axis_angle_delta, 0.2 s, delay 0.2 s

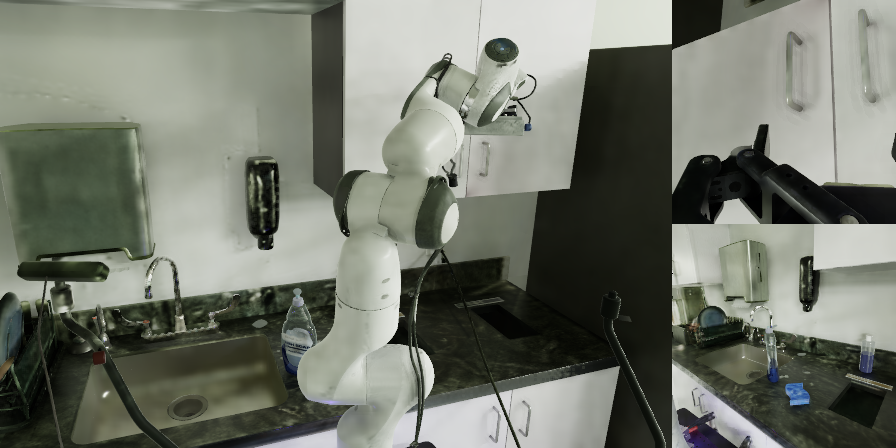R 368 -533 679, 68 -48 -56, 58 81 1, 88. Camera -717 366 818, 88 -38 -29, -39 -92 0

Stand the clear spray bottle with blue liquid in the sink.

position: -2.3 1.2 -0.6; rotation: -0.64 0.77 0.03 1.1
